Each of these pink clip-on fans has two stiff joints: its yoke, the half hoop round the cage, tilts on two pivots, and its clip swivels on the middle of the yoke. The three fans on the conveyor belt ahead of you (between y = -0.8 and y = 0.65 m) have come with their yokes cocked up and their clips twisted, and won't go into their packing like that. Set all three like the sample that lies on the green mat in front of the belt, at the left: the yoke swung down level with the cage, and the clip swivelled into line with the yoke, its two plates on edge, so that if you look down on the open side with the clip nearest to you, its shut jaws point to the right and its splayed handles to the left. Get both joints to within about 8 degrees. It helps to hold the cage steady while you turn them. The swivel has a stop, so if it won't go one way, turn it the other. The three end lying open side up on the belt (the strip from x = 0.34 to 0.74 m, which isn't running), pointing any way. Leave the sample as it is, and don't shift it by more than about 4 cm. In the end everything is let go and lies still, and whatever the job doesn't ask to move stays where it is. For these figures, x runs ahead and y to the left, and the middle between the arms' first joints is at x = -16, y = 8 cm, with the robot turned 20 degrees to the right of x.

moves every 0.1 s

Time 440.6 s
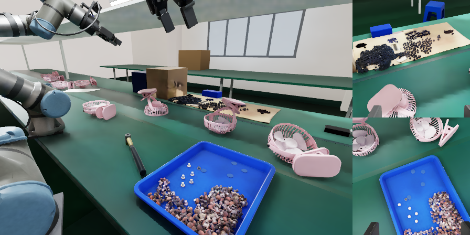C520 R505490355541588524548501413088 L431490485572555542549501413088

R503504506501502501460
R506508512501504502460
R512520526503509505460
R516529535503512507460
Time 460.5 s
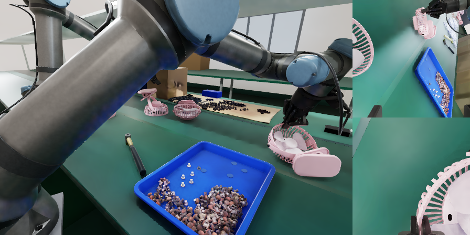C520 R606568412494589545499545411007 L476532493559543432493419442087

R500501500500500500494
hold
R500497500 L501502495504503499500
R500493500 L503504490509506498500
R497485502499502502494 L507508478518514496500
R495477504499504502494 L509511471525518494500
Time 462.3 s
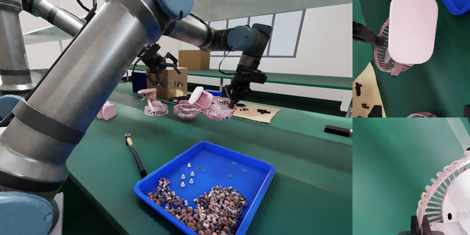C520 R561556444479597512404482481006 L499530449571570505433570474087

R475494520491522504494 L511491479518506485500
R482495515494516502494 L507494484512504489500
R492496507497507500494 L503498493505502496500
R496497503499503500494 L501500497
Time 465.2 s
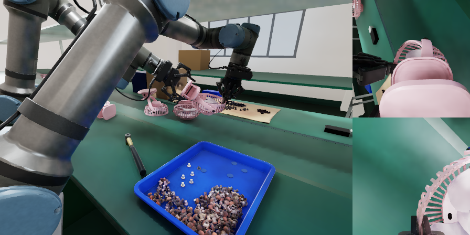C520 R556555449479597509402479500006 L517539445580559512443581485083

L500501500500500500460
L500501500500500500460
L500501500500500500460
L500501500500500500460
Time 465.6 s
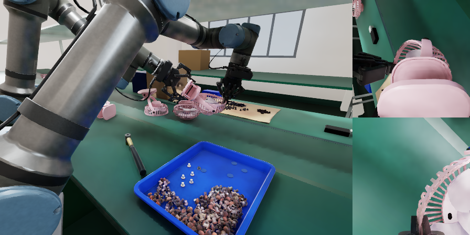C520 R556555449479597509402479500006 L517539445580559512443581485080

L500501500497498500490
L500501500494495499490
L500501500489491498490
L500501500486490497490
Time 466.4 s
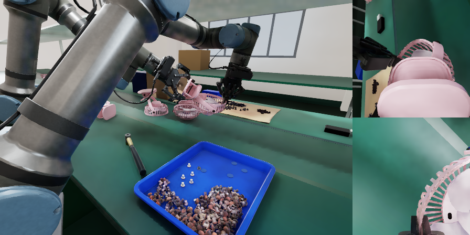C520 R556555449479597509402479500006 L517539445581558512451577459080

hold
hold
L499501500497498499490
L499502500494496498490
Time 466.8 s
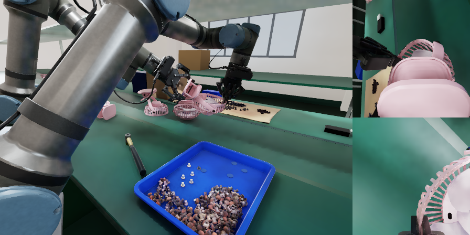C520 R556555449479597509402479500006 L517539445581557512452577457080

L498503500487491495490
R500501500499500501494 L498504500483488494490
R499501501499500502494 L497505500475483491490
R500502501499500503494 L497506501471481490490
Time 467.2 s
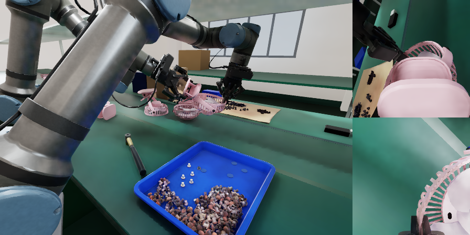C520 R556555449478597508403477500006 L516539445584552513468567433080

R499503501 L496507501466478488490
R500502501500500503494 L496508501464478487490
R500502500 L496509500462478487490
R500503500500499503494 L496509500461479487490
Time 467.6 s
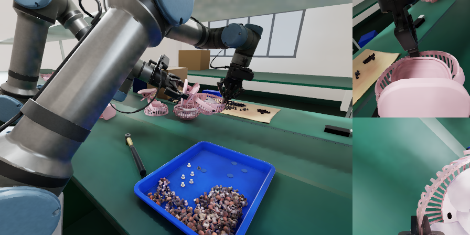C520 R555556449475596507403475500006 L515541445589543515501531405080

R499503501500499503494 L496509500461481488490
R499503501500499503494 L496509500461482487490
R500502502500500503494 L497509499460483487490
R500502502 L497509498459483487490
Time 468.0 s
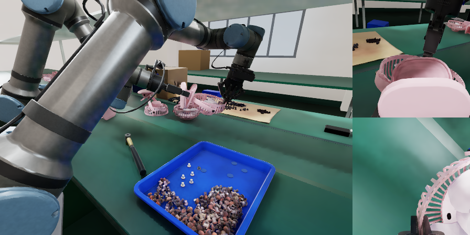C520 R556556449472596507404472500007 L514543446592535517525479405080

R499502503500500503494 L497509498459485487490
R499502502 L497508498459486487490
R499503502500500503494 L498508498459487487490
R498503502500500503494 L498507499458487487490
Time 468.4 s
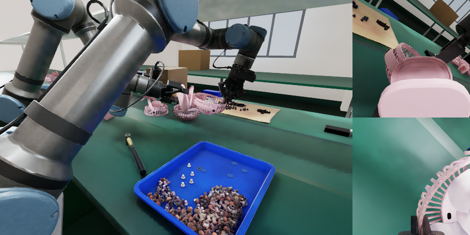C520 R556556449469595507405469500007 L513546446594528518532431436080

R498503502500500503494 L498507499459489488490
R498503502500499503494 L498507499461490488490
R498503502 L498506499467493490490
R498504501500500503494 L499505499473494491490
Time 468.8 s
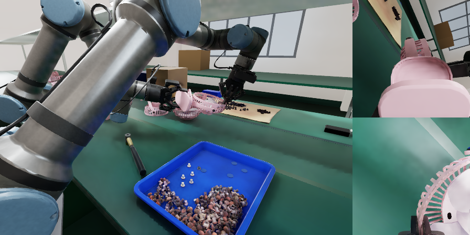C520 R556557449467594507406467499006 L512548446596522518525406478080

R498503501 L499503499482496494490
R499503501 L500503499487497496490
R499502501 L500502500494499499490
R499502501
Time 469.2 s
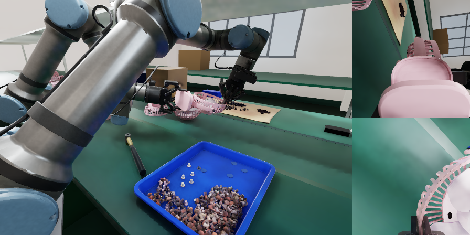C520 R556557449466594507406466499006 L512549446596520518521402493080

R499502501
R498502501
R498502501
R498501501
R498501501
R498501501
R498501501 L500501500500500500514
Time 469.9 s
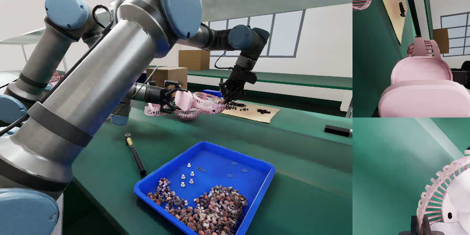C520 R556557449466594507406466499006 L512549446596520518521403493080

R498501501 L500501500500500500507
R498501501 L493499499500500500507
L486498498
L470494495
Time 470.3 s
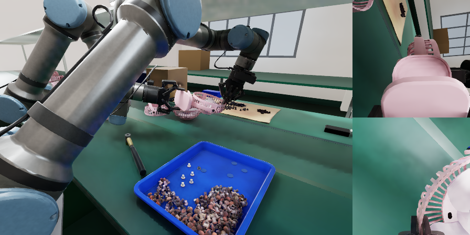C520 R555557449465594507406465499006 L509548445596520518521403493087

L460492493
R504504501498503497494 L452490491
R507507503497505495494 L452490491
R511519501495511489494 L463492493
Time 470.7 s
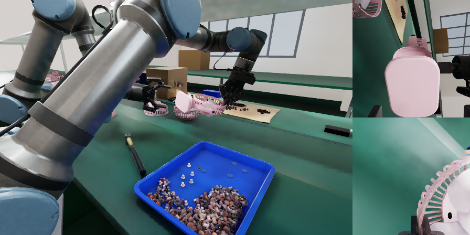C520 R557560450470595506405469505006 L492545442596520518521403493087

R513526499495514486494 L474495495
R513537496494516485494 L488498498
R512539495495514486494 L494499499
R507535496497509491494
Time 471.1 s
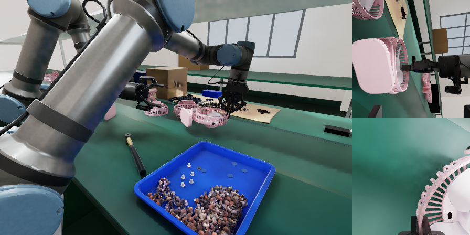C520 R561573448488599503404487524006 L488544441596520518521403493087

R503526497499505495494
R501514500
R500512499
R500505500500500500522
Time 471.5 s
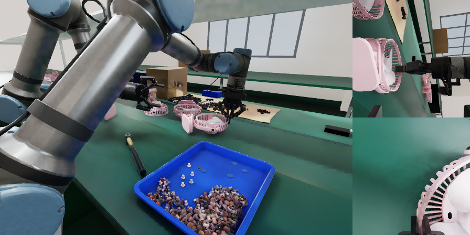C520 R562579448490599503404490527006 L488544441596520518521403493087

R500503500500500500522
R500502500500500500522
R500501500500500500510
hold
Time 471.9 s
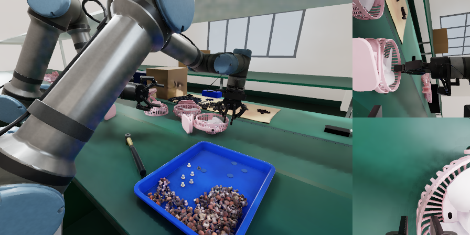C520 R562579448490599503404490527028 L488544441596520518521403493087

hold
R500498500 L497500505504500503500
R501494500 L495500511508501505500
R502483499 L488500524517502512500
R503473500 L484500533524504517500
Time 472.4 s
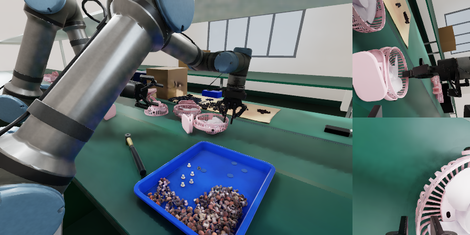C520 R562576448490599503404490527028 L485544447594527519531407480087

R504466499 L477498547532507523500
R504464500 L474498554535510526500
R504470499 L470498560535514528500
R503475500 L469498560533516529500
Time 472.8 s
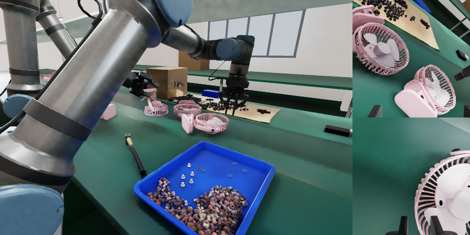C520 R562566448490599503404490527028 L475544466584548523552439440087

R502486500 L468498561529520529500
R502492501 L468498562527522528500
R501497500 L469497563522525525500
R501497500 L469497564520526524500
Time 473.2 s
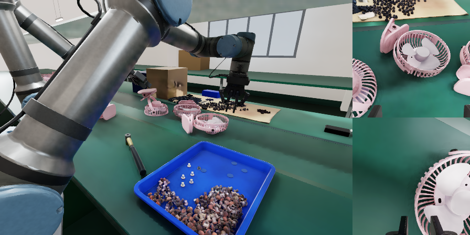C520 R563564448490599503404490527028 L462543489570569520544482412087

R501497500 L468496564516528521500
R501497500 L468497564514530518500
R501497500 L468497564510531513500
R501498500 L469496563509531511500
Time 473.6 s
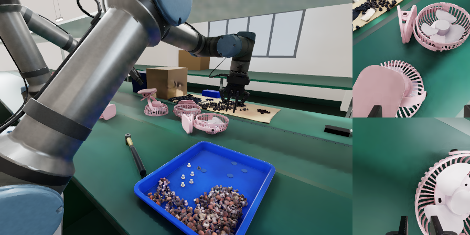C520 R563563448490599503404490527028 L450542513558581508509504400087

L472497556507527507500
L476497549505524505500
L483499535503517502500
L489499525502512501500
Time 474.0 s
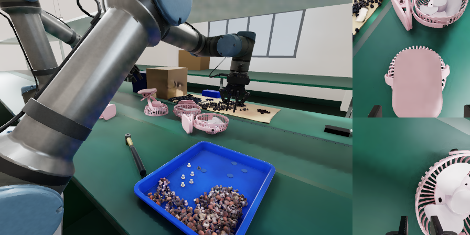C520 R563563448490599503404490527028 L442541529554584498480510402087

L495500511501505500500
L498499505
hold
hold
L504505499
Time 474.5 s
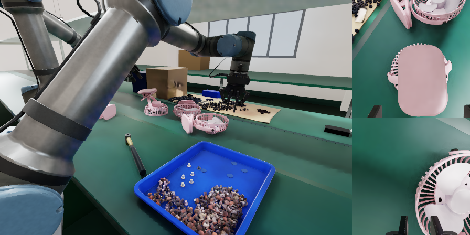C520 R563563448490599503404490527028 L441541531554584497478510403087

L507510499
L513520497
L516526496499499500500
L519530495
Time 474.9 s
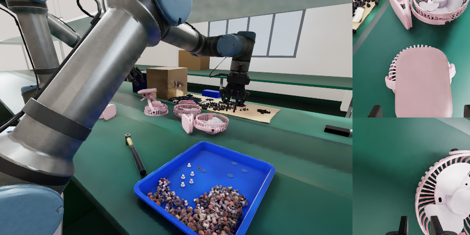C520 R563563448490599503404490527028 L446548530554584497478510403087

L519530495
L515525496
L512520497
L508514499
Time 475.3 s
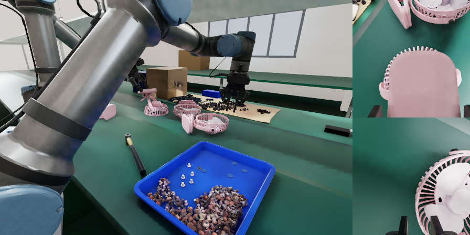C520 R563563448490599503404490527028 L451556529554584497479510403087

L507513499
L506511499
L505510498
L504508499
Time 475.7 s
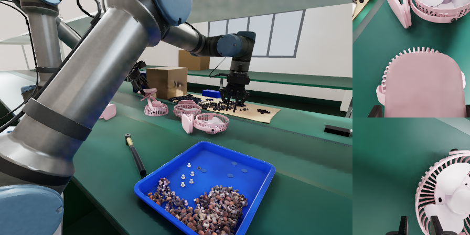C520 R563563448490599503404490527028 L453560529554584497479510403087

L503506499
L502504499500500500460
L501502499500500500460
L500502500500500500460
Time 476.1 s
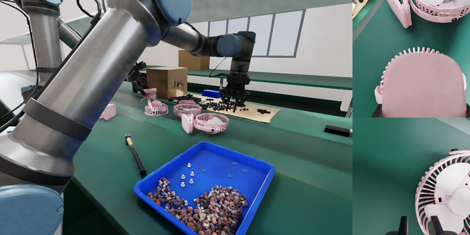C520 R563563448490599503404490527028 L454561529554584497479510403080

L500502499499500500460
L500501499499500500460
L500501499499500500460
R495499502503495499500 L500497499
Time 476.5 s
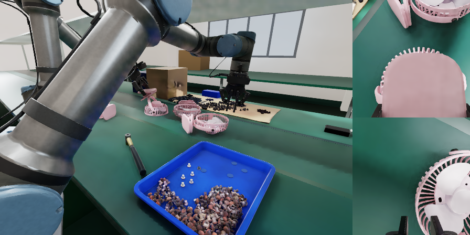C520 R563563448490599503404490526028 L454561529554584496479510403080

R491499504505491499500 L500492499
R480497509511480497500 L499483499497499501490
R472497514514473496500 L498477500495497501490
R462495517519462492500 L494476499485492504490
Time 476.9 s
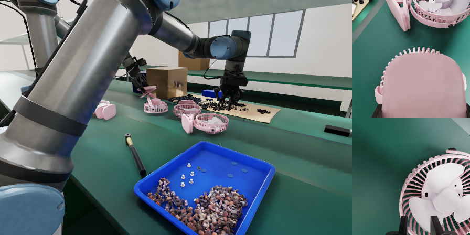C520 R556562451492598516400492498028 L453555528553584493481503402080

R458495520521458490500 L491478497478487506490
R455494520523455487500 L487483496467481509490
R456493520523456486500 L485489495462478511490
R456494519523457484500 L483493495457476513490
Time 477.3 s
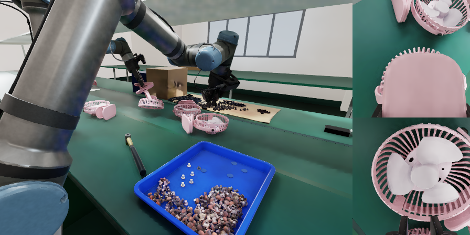C520 R540559458492592540417516446028 L448550526548582469506461408080

R456494520523458482500 L484494495457476514490
R456494520523459479500 L484494495458475515490
R457494519524459478500 L484495495458475515490
R457494518524460476500 L484495495458476516490
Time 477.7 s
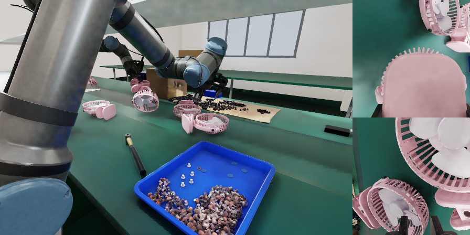C520 R524556465488578561463554424028 L442548524548566442541425448080

R457494518524462475500 L484494496457477516490
R457496518524464473500 L484493496457478517490
R457497518525465472500 L484494496457478518490
R458497518525466470500 L486495496461481516490
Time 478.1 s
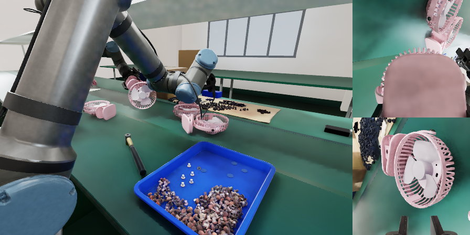C520 R509553472480561577520579442028 L436546522556540427565424507080

R458497517526467470500 L488495497466484514490
R458497517527469469500 L491496498476489510490
R457497517528470469500 L494498499483492507490
R458497517528472468500 L497500499492496503490
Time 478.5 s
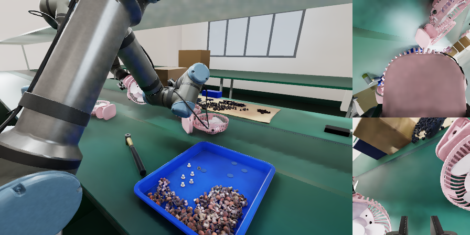C520 R494551478468542585566574489028 L433545521562525426570439537080

R459497516529473467500 L499500500496498501490
R463497515527477470500
R467497513524480474500
R477498509516486482500
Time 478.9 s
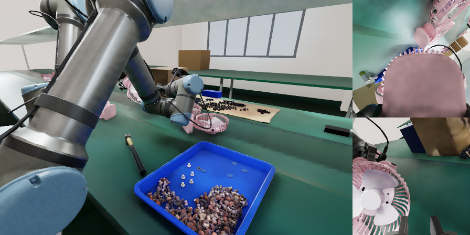C520 R481549483456526586585542531028 L433545521563524426570440539080

R483500506512490487500
R492502503505496494500
R496503502502498498500
R499502500
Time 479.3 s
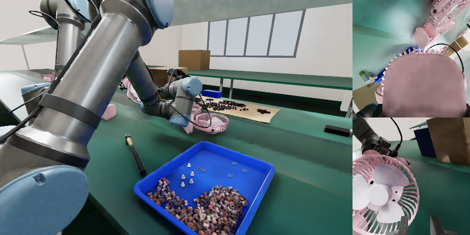C520 R478548484453524585586532539028 L433545521563524426570440539080

hold
R499502500
R499502500
R499502500
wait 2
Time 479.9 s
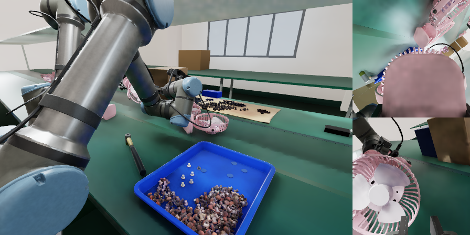C520 R478549484453524585586532539028 L433545521563524426570440539080

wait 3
R498501504
R496502508
R492504518
R489505525
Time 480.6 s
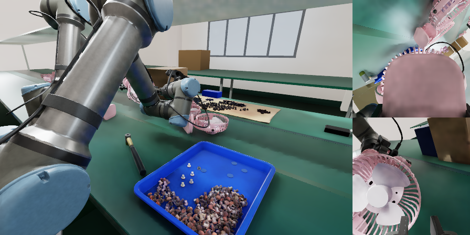C520 R476550488452524585586533539028 L433545521563524426570440539080

R485507532
R483507534
R483507533
R485506530
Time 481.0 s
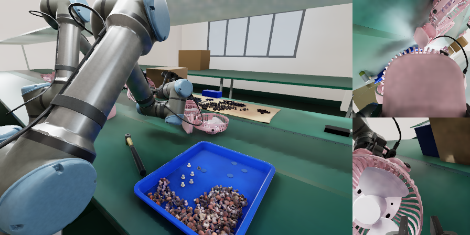C520 R469553500452524585586533539028 L433545521563524426570440539080

R489505523
R491504518
R494502511
R496501509
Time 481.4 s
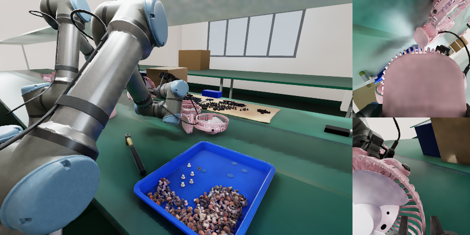C520 R466555506452524585586533539028 L433545521563524426570440539080

R499500504501499500472
R499500503501499500472
R500499500500500500474
R500498500500500500490
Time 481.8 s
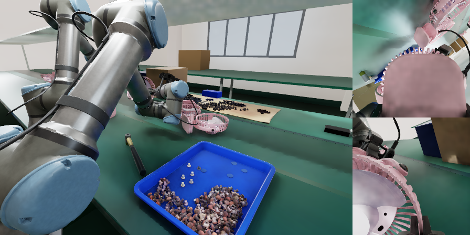C520 R466555507452524585586533539007 L433545521563524426570440539080

R500498500500500500494
R500498500500500500494
R500498501500500500494
hold
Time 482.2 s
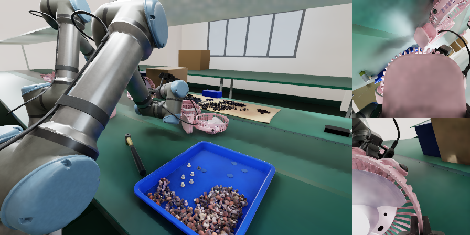C520 R466555507452524584586533539007 L433545521563524426570440539080

R500498501
R499498500
R499498500
R499498500
R500498499499501499494 L500500500498500503490
R500497499498501498494 L500500499497499506490
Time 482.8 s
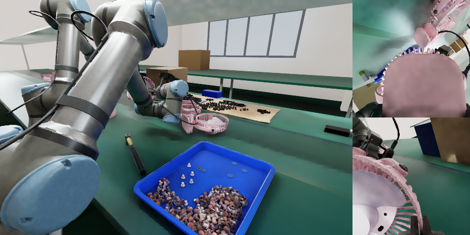C520 R466555507453525585586533538007 L433545521562524426571442540080

R501496497495503496494 L500499499492497512490
R501496496492505494494 L499499498489495516490
R501494494488507492494 L499498498484493523490
R501494493486508491494 L499498498481491528490
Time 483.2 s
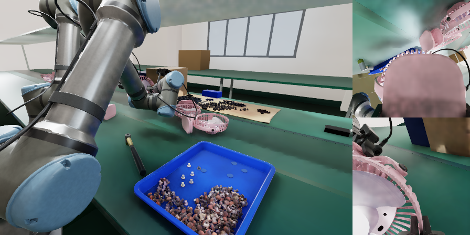C520 R467554505461538584591530529007 L433544521562526426578466553080

R501492492484509490494 L499497498478490532490
R500492491484510489494 L499498498477489533490
R499490492483510488494 L499497498476488533490
R498490492483510489494 L500498498476488534490
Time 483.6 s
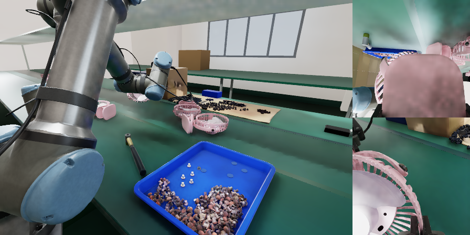C520 R468552502479560577597521510007 L432543520561529426573518567080

R498489493483510489494 L500497498476487533490
R497489493483510489494 L500497498476487533490
R495488495484509489494 L500497498477487531490
R495487497485508490494 L500497498478488530490
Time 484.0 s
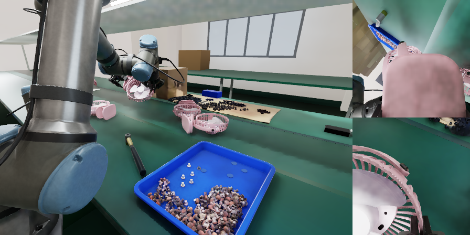C520 R468550499498578563600507494007 L432542520560531426544563563080

R495488498488507492494 L500498498482489525490
R495489499490506494493 L500498498484491521490
R495490500494504496493 L500499498489494514490
R496491502496502497493 L501499498492496510490
